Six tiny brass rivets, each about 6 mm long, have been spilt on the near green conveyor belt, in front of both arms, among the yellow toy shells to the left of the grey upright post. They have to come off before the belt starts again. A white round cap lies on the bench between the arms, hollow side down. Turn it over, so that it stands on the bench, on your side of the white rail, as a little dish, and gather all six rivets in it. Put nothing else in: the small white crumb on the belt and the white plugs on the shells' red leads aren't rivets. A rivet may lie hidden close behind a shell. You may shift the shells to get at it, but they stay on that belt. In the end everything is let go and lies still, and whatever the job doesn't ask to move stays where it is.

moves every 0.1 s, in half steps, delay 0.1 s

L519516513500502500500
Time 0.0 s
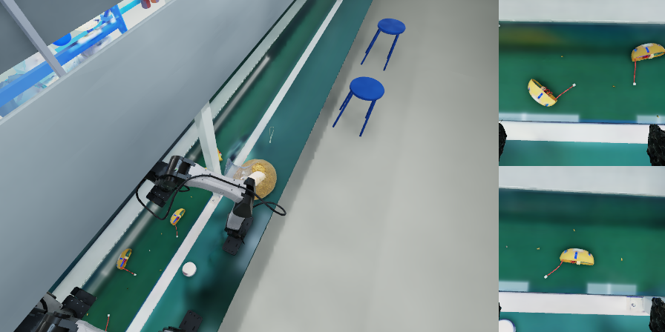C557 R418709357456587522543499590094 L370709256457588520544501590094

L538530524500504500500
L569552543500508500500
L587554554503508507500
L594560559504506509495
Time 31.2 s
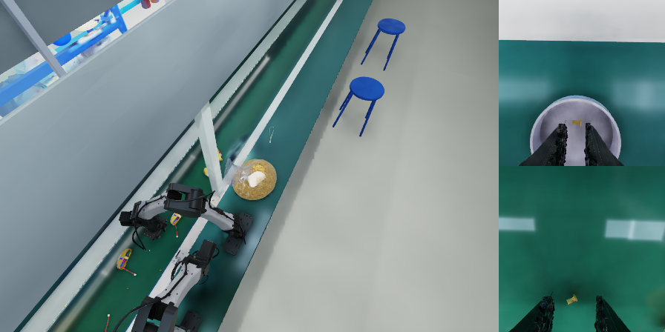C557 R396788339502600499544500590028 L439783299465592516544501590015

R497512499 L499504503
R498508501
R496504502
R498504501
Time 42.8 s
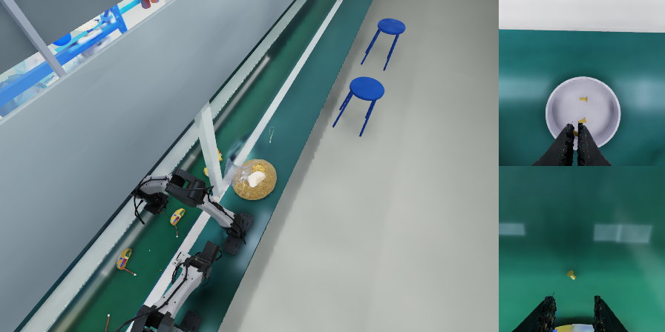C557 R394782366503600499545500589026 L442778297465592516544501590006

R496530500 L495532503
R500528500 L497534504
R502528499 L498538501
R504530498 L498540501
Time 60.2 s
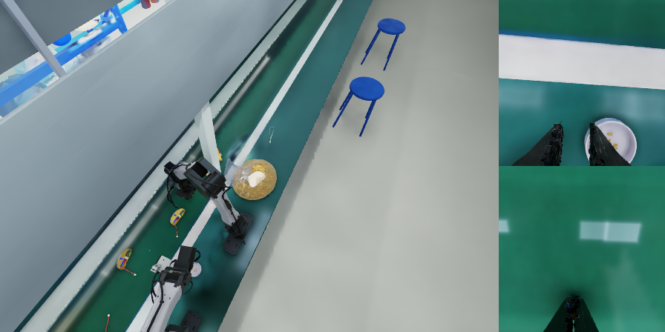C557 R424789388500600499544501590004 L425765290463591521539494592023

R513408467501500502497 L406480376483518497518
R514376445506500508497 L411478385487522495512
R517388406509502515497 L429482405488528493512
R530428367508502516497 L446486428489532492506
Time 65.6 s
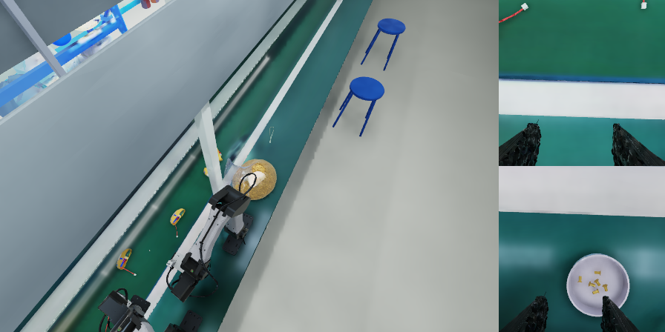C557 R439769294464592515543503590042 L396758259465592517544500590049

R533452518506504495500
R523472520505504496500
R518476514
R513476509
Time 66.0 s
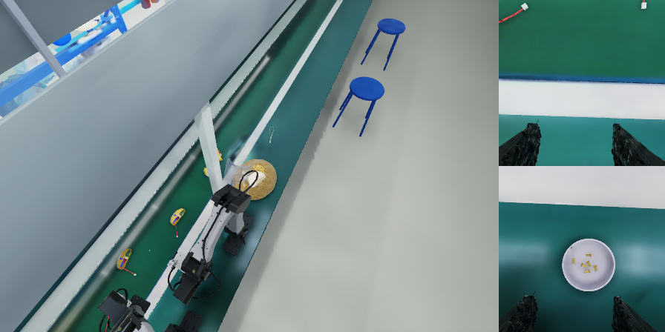C557 R442764294466592517543499590049 L396758259465592517544500590049

R511476506
R510478502
R506486499
R504494500
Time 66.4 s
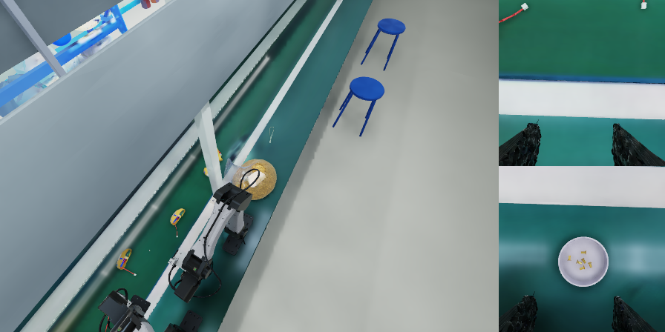C557 R443762295466592517544500590049 L396758259465592517544500590049

hold
hold
hold
hold
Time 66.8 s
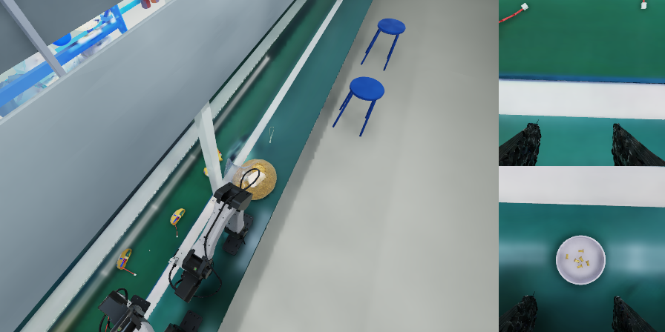C557 R444761295466592518545499590049 L396758259465592517544500590049

hold
hold
hold
hold
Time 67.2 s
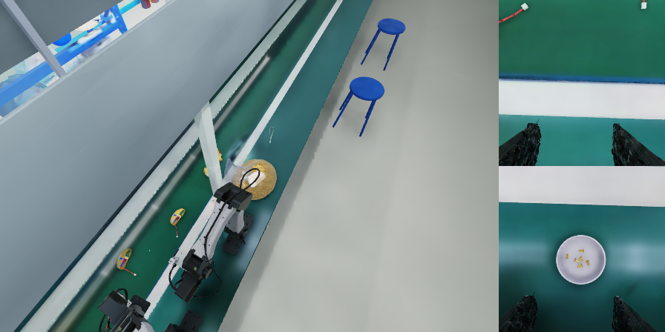C557 R444761295466592518545499590049 L396758259465592517544500590049

hold
hold
hold
hold
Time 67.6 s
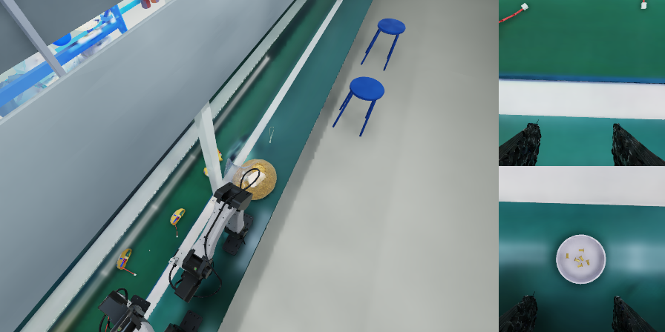C557 R444761295466592518545499590049 L396758259465592517544500590049

hold
hold
hold
hold
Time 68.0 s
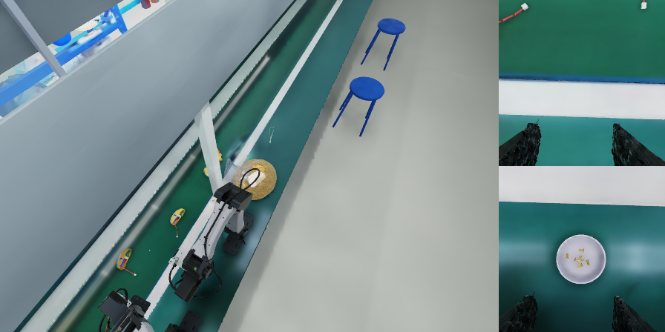C557 R444761295466593518545499590049 L396758259465592517544500590049

done
